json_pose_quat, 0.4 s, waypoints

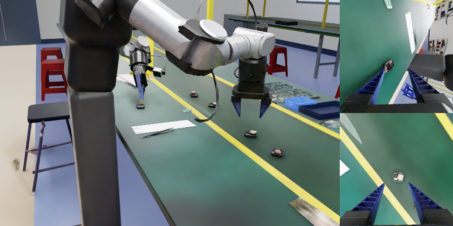R 477 -182 85, 21 28 -94, 82 -58 1, 70. L 201 276 58, -13 -78 -61, -29 -56 78, 69. Camera -184 -1137 501, 33 88 -34, 94 -35 0
{"right": {"position": [0.477, -0.182, 0.085], "rotation": [0.078, -0.873, -0.453, -0.160], "gripper": 0.070}, "left": {"position": [0.201, 0.276, 0.058], "rotation": [0.443, 0.882, -0.161, 0.009], "gripper": 0.069}}

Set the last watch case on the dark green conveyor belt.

{"right": {"rotation": [0.080, -0.874, -0.453, -0.156]}, "left": {"position": [0.194, 0.269, 0.060], "rotation": [0.441, 0.883, -0.163, 0.011], "gripper": 0.070}}
